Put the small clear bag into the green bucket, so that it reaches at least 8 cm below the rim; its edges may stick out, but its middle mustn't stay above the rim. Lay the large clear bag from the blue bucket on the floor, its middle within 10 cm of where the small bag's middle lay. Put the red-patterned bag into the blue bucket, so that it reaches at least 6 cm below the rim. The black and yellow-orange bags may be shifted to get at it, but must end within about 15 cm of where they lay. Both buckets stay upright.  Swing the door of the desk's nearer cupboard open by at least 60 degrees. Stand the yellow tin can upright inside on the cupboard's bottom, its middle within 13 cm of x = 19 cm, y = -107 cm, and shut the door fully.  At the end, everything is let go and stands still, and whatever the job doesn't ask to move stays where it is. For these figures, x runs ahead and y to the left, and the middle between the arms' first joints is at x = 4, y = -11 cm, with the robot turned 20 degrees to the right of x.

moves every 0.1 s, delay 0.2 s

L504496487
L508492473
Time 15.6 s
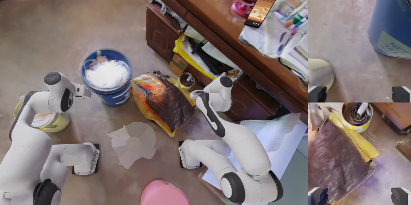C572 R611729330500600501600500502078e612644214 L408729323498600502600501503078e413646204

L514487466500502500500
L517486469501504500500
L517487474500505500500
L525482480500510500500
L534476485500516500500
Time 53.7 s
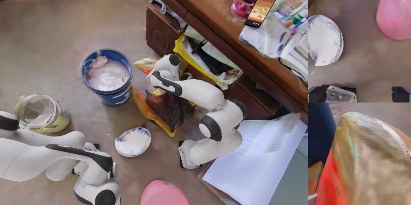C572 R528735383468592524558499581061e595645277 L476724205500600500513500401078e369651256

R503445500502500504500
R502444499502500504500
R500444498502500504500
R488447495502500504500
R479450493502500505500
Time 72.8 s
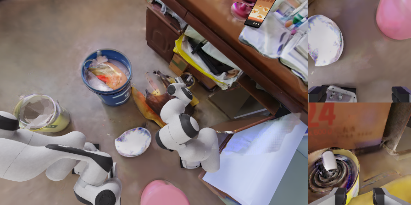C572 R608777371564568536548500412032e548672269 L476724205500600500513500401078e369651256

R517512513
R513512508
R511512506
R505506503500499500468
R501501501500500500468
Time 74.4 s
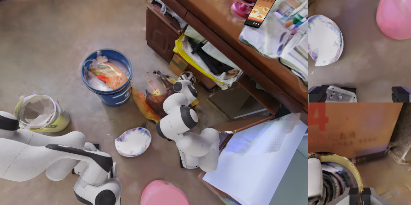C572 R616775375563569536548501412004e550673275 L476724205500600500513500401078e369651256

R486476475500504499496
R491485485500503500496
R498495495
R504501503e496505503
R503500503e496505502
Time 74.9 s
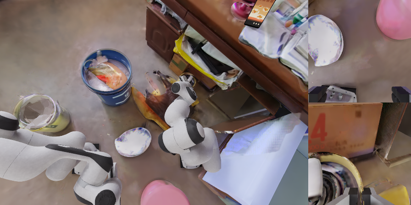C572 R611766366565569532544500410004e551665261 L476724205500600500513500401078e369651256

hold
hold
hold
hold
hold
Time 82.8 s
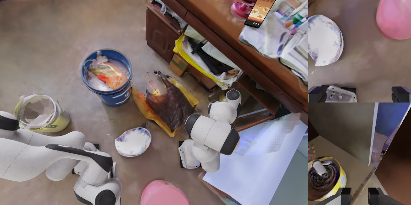C572 R679744321554584497486505401020e574648258 L476724205500600500513500401078e369651256

R456461476496504508500
R469459480495501507490
R472454483495499507500
R475446488496497506500
R478445488496496505500
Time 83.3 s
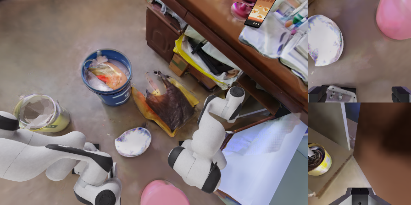C572 R658724309540590486481493402000e560658228 L476724205500600500513500401078e369651256

R482446488496496504500
R483445488495496504500
R484450481496496504500
R487456472497496505500
R495473465499497505500
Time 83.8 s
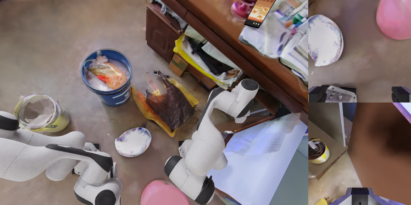C572 R647697302533592481491484402000e557665218 L476724205500600500513500401078e369651256

R498485464500499504500
R501491466500500503500
R502492465500500503500
R502492464501499504500
R503494464501499504500
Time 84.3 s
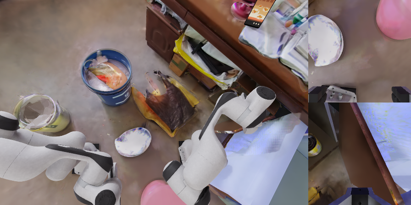C572 R646688285526595481495482402000e555671211 L476724205500600500513500401078e369651256

R502495464501500503500
R502495464500500503500
R503495464500500503500
R503508474501500502500
R502521483501500501500
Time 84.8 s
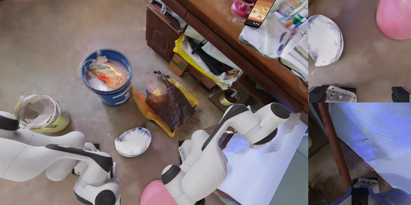C572 R647686267518597482498482402000e554678205 L476724205500600500513500401078e369651256

R500531493
R500531498e498518488
R496520509e502510489
R493511518502499498500
R490502527503496497500
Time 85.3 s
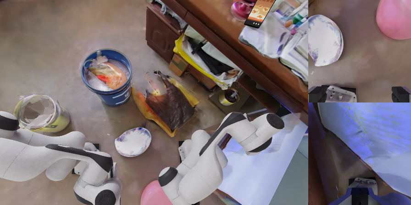C572 R647699263516597483499482402000e552684201 L476724205500600500513500401078e369651256

R491501529504494498500
R491501533505492498500
R492500535506491498500
R493500536506490497500
R495501535506490497500
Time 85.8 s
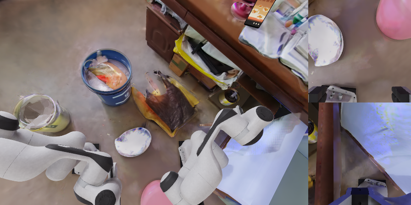C572 R643699277521597491510489401000e556683198 L476724205500600500513500401078e369651256

R498501535506489497500
R499501535506489496500
R500501536506490495500
R500501536506490494500
R503501536506490492500
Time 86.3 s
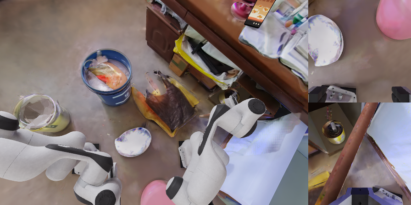C572 R641700296527596506530497405000e563678195 L476724205500600500513500401078e369651256

R505500536506489490500
R507500535506489489500
R508500535507490488500
R511500534509491486500
R512501533510492485500
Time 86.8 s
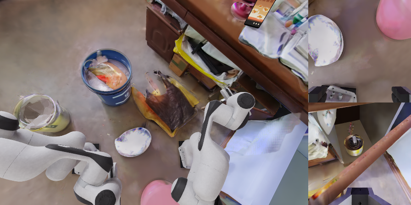C572 R644700316541588524551500414000e567670198 L476724205500600500513500401078e369651256

R514502531510493485500
R515501529510493486500e501483519
R511500519507496491500e502487514
R508500515506498494500
R508497514505498494500
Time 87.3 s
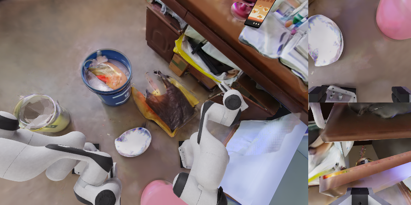C572 R650702331555571543562500422000e568663205 L476724205500600500513500401078e369651256

R510499516506498494500
R509502513505499495500
R504499509503499496500
R502498507502499497500
R503498506503500498500
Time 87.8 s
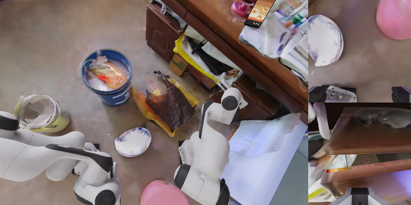C572 R653702338559563550565499424000e568658213 L476724205500600500513500401078e369651256

R505498507503500498500
R505499507503500497500
R504499507503500497500
R503499506502500498500
R502499503
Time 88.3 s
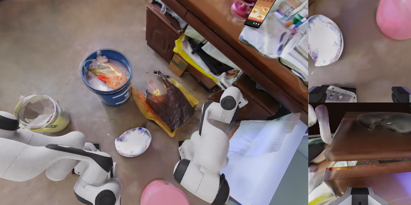C572 R655702341561559553565500424000e567656218 L476724205500600500513500401078e369651256

R500497502
R499497501
R499498500
R499498500
R499498500
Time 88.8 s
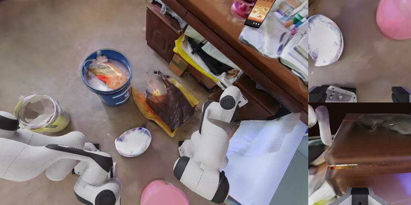C572 R656702341561559553565500424000e566655220 L476724205500600500513500401078e369651256

R499498500
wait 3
R500500500
R501500501
R502500502
R503500503
R504499504
R504499504
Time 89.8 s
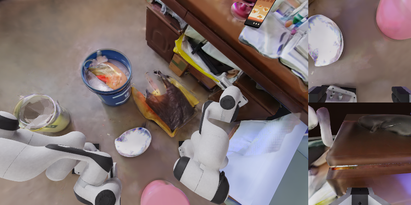C572 R656702342561558553565500424000e567655220 L476724205500600500513500401078e369651256

R504500504501500499500
R503500504
R504500504
R504500504
R500500500
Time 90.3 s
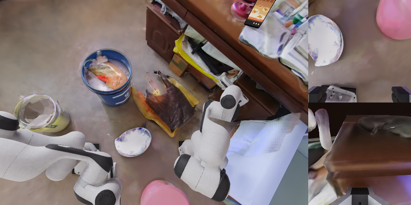C572 R657701343562558554565500424000e567654222 L476724205500600500513500401078e369651256

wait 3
R492498494499500502500
R484497488497500503500
R472493484495500506525
R469491484494500507525
R473491486494499507520
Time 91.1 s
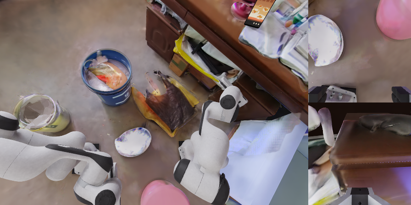C572 R651700339560562551565500424005e568658214 L476724205500600500513500401078e369651256

R478491490495499506527
R483493494496500505525
R485494497496500504515
R492496498498500502500
R493497498498500502525
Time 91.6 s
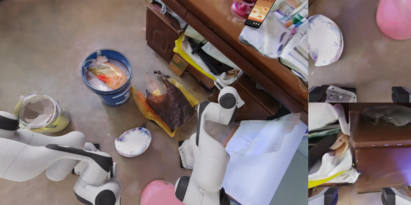C572 R640696334553571546565500424053e570664201 L476724205500600500513500401078e369651256

R493498498498500502527
R491497498498500503515
R492496498498499502500
R494497498
R493497499499500502500
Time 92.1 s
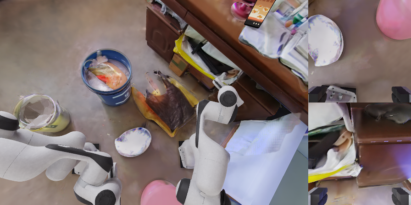C572 R636695333550575543565500424077e572665199 L476724205500600500513500401078e369651256

R493498498499500503500
R496498499
R498499500
hold
hold
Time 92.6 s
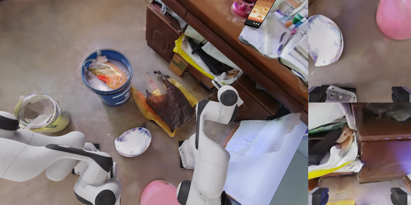C572 R634694332548577542565501424077e573666197 L476724205500600500513500401078e369651256

hold
hold
hold
hold
hold
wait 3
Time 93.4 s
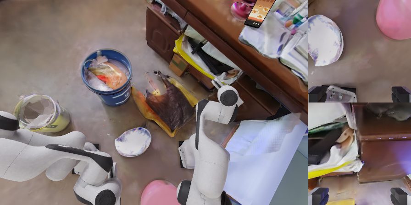C572 R634694332548577542565501424077e573666197 L476724205500600500513500401078e369651256

hold
hold
hold
hold
hold
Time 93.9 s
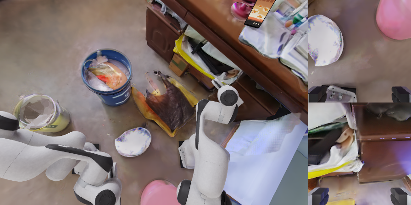C572 R634694332548577542565501424077e573666198 L476724205500600500513500401078e369651256

done
